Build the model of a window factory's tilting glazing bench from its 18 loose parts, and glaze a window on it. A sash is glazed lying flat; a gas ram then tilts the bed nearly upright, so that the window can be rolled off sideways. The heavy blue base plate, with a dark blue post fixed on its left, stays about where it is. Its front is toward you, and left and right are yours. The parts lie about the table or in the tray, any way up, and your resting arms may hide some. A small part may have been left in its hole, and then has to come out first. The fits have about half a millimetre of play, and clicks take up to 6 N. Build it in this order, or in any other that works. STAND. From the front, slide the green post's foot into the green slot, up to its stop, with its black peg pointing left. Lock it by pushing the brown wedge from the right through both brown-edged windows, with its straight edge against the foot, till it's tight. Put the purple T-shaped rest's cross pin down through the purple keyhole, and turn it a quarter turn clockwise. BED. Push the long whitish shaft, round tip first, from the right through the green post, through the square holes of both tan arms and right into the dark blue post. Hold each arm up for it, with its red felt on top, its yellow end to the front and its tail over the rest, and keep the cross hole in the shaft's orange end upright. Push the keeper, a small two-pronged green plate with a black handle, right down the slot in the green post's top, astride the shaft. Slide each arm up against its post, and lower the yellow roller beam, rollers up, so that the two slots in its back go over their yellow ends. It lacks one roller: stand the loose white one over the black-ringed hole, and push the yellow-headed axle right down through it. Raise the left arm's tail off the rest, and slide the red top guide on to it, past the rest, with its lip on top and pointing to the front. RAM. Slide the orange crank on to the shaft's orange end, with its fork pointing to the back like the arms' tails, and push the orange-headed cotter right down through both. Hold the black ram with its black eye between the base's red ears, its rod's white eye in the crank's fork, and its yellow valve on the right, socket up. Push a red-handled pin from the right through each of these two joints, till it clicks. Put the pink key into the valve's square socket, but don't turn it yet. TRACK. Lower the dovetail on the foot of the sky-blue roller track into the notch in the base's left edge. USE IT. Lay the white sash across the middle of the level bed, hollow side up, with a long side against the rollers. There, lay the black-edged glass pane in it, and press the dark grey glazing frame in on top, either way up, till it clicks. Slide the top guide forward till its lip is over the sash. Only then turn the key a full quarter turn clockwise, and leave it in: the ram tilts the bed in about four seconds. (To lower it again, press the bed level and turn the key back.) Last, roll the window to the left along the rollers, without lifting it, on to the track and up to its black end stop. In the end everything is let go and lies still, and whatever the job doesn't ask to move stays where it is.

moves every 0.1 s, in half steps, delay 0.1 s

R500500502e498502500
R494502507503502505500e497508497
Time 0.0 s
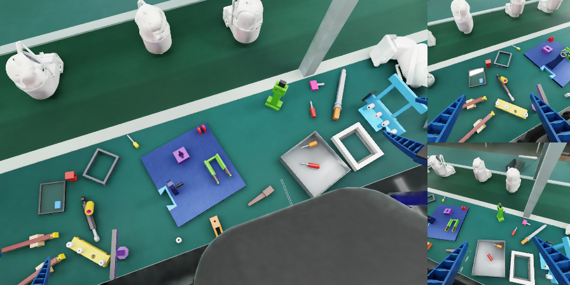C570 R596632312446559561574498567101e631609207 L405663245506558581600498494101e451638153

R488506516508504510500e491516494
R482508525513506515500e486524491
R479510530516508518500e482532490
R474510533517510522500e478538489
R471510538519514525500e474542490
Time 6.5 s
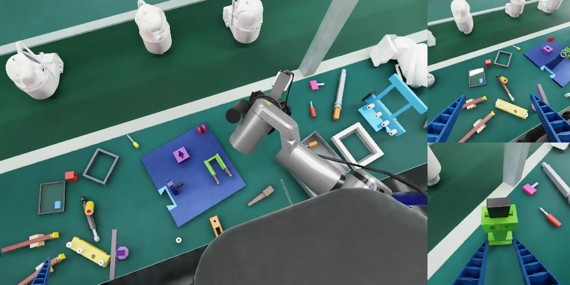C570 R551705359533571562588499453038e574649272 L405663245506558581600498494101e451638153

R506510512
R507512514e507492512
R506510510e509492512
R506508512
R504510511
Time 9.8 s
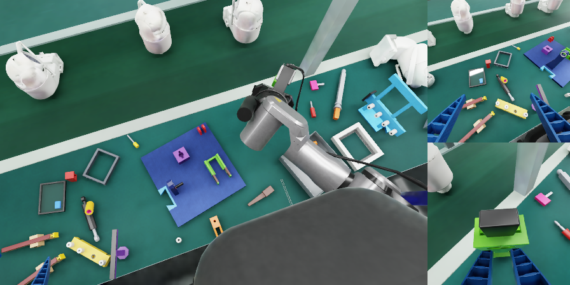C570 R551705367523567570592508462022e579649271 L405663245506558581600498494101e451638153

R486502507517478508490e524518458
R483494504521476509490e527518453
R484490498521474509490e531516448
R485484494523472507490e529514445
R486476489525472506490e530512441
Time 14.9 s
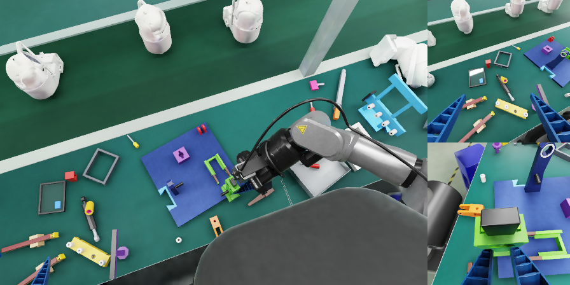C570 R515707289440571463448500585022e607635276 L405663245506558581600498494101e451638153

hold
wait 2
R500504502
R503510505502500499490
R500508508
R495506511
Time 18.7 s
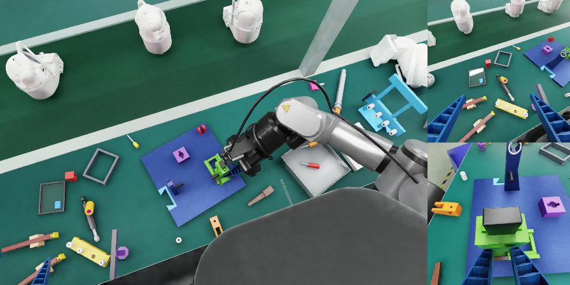C570 R509708301439571464447498585022e595636282 L405663245506558581600498494101e451638153

R491502512
R491502512
R491502512
R493502511
R494502509
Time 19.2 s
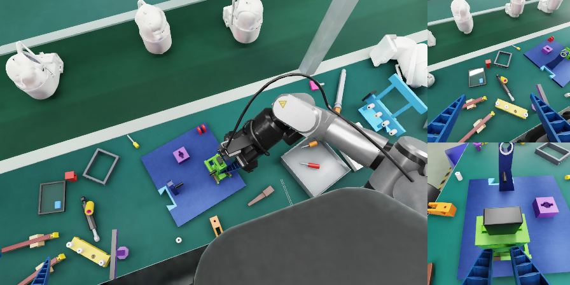C570 R507708304439571464447498585022e593636284 L405663245506558581600498494101e451638153

R494502509
R494502509
R494502507
R494502507
R494502507
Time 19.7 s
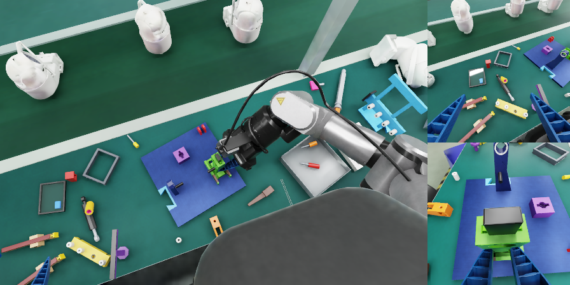C570 R506708305439571465448498585022e591636285 L405663245506558581600498494101e451638153

R494502507
R494502507
R494502507
R494502507
R494502507
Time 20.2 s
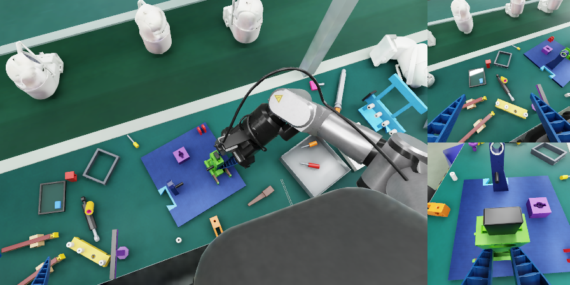C570 R505708307439571465448498585022e589636285 L405663245506558581600498494101e451638153

R494502507
R497502505
R497500503
R497500503
R497502503
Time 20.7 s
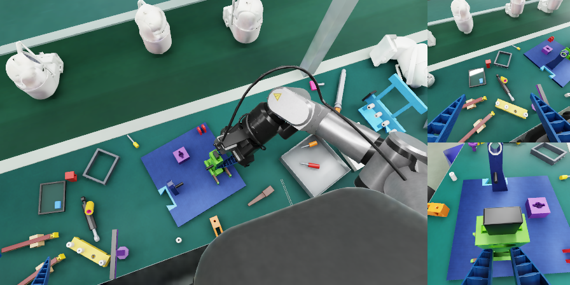C570 R505708307440571464447498585022e588636286 L405663245506558581600498494101e451638153

R497502503
R497500503
R497500503
R497502503
R497502503
R497500503
R497500503
R497502503
R497502503
R497500503
R498500501500500500514
R500500500500500500507
R500500500500500500505
hold
R509492504
R517484508
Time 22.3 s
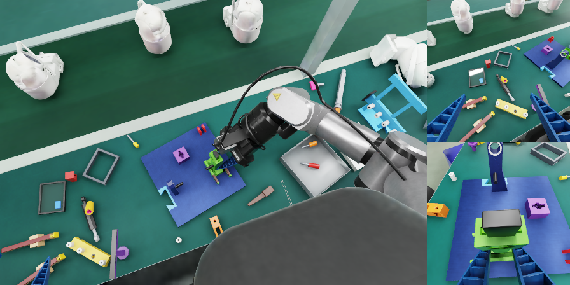C570 R505708307440571464447498585029e588636286 L405663245506558581600498494101e451638153

R518482510
R518480510
R518478510
R518480510
R511490507
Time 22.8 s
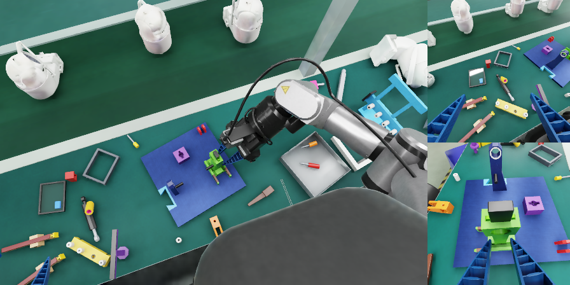C570 R509703310440571464447498585029e591633287 L405663245506558581600498494101e451638153

R503496503e507490506
Re505490505
hold
hold
hold
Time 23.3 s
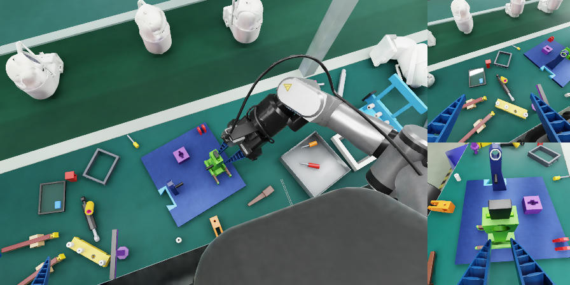C570 R509702310440571464447498585029e594632287 L405663245506558581600498494101e451638153

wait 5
R526508494e518500492
R590528476500496500500e557498474
R661546451498492500500e599488453
R697546429497490497500e615476438
R684532422495490495500e604466440
R625516439495494495500e567472458
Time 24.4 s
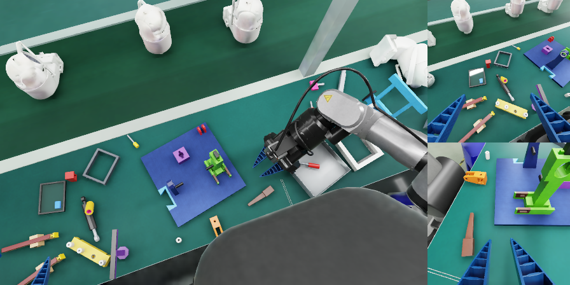C570 R540709300442571460441497581029e610629280 L405663245506558581600498494101e451638153

R554506471e529486480
R510500492
hold
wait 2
R493508496500500500506
R486516491500500500506
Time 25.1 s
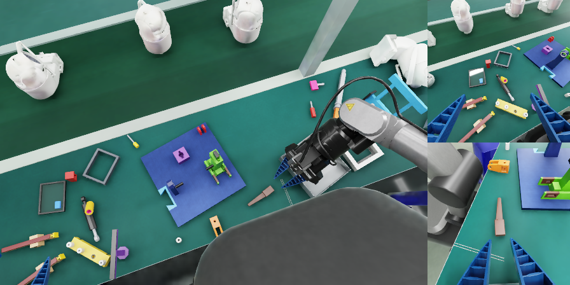C570 R551711295444571458439499580029e617626275 L405663245506558581600498494101e451638153

R483522486
R483522484
R490516490
R490514490
R490516491
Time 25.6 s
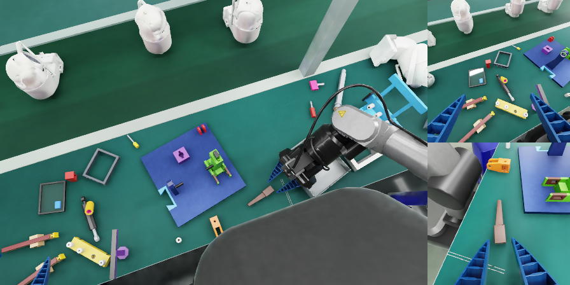C570 R547714292444571458439499580034e616628274 L405663245506558581600498494101e451638153

R490512491
R492512492
R492514492
R490514491
R492512492
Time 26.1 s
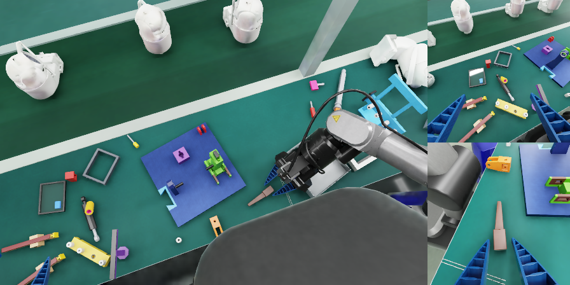C570 R545717290444571458439499579034e614630274 L405663245506558581600498494101e451638153

R494510492
R497508495
R499504498
R500504500500500500466
R500502498500500500466
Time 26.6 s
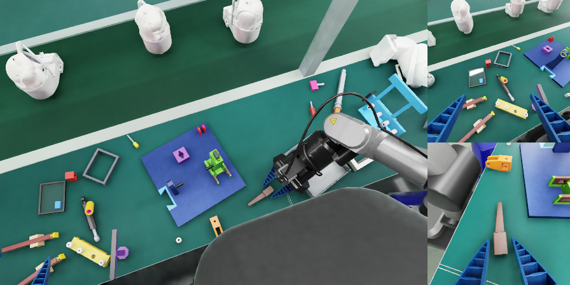C570 R544719290444571458439499580027e614631273 L405663245506558581600498494101e451638153

R500502498500500500479
R500502500500500500481
R500502500500500500481
R500502500500500500481
R500490500
R500478500
R500470500e517474506
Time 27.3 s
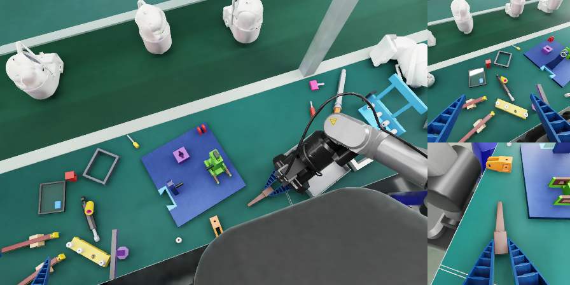C570 R544718289444571458439499580019e614631273 L405663245506558581600498494101e451638153

R500468502e517474506
R502482500
R500492502
hold
hold
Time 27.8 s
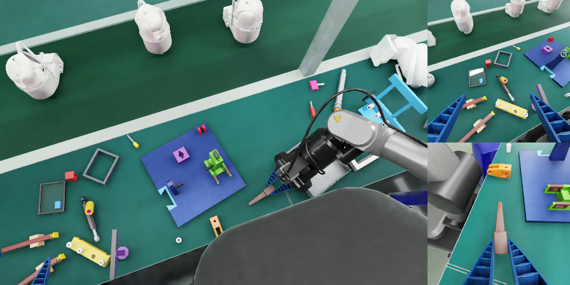C570 R544713289444571458439499580019e616627275 L405663245506558581600498494101e451638153

R494492525498506500490e493496513
R484480570498516500490e478490534
R480478586500516500490e473488539
R486486550500508502490e482494525
R495496511
hold
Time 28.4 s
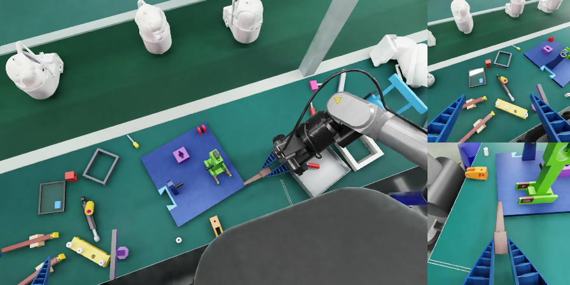C570 R541710302440570462447500585019e612626280 L405663245506558581600498494101e451638153

hold
hold
R495502505e493502504
R485510521e476508515
R472516541500502500490e455514527
R462518551e439516533
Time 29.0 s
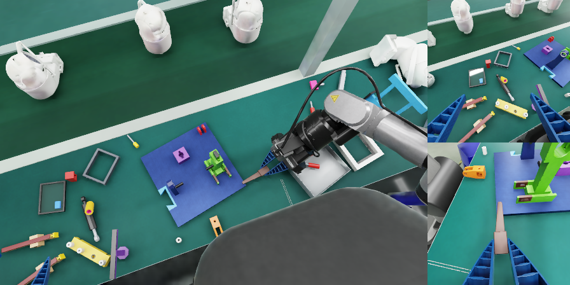C570 R540712304440570462447501585019e609627282 L405663245506558581600498494101e451638153

R458516550e433514534
R461510542e438508529
R473504529e459502519
R487500513e484500509
R497500503
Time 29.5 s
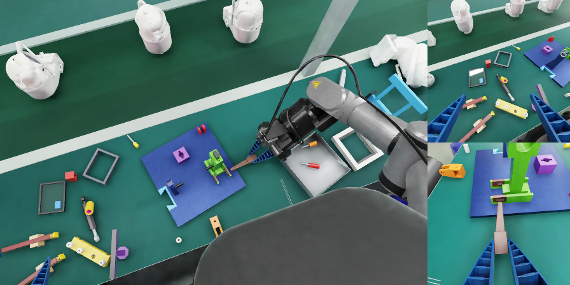C570 R532715314439570462448500585019e596629288 L405663245506558581600498494101e451638153

hold
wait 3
R498500500
R495500497
R493500496
R495500497502500499490
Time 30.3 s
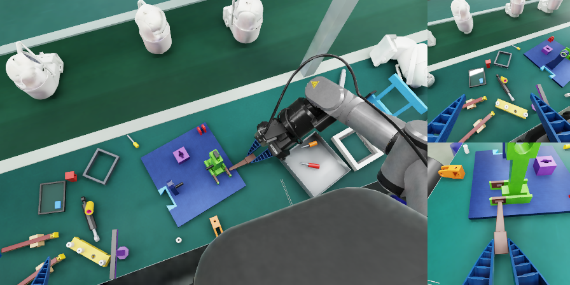C570 R531714313439570462447500585019e595629289 L405663245506558581600498494101e451638153

R499502498
R499502496
R497502493
R496502493
R494502492
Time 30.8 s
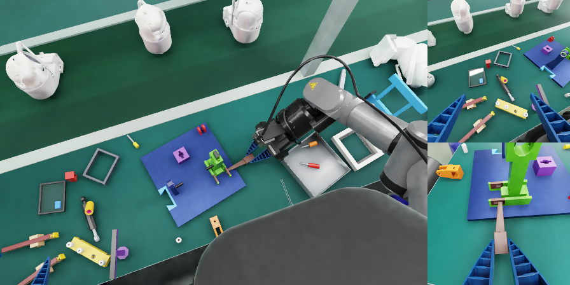C570 R530714313440571463448500585019e596629288 L405663245506558581600498494101e451638153

R492502492
R494500492
R499500496
hold
hold
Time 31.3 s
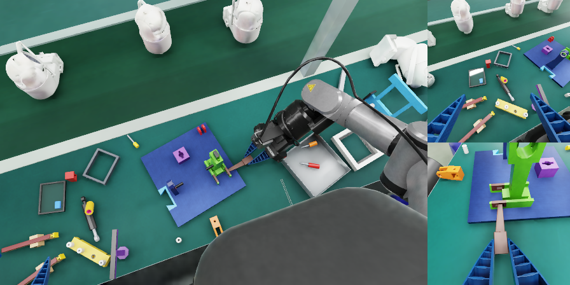C570 R529715312440571463447500585019e596629288 L405663245506558581600498494101e451638153

hold
R495500497
R487500493
R482500490
R480500489
R480500489
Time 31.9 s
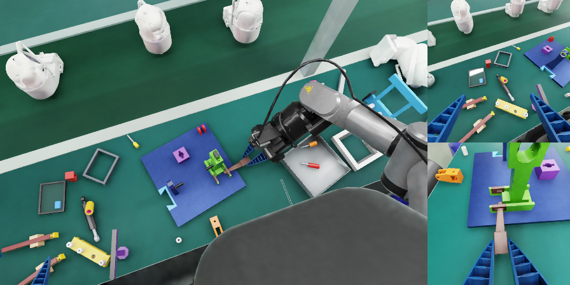C570 R527715311440571463448500585019e596629288 L405663245506558581600498494101e451638153

R480500489
R488500491
R488500491
R485500492
R487500493
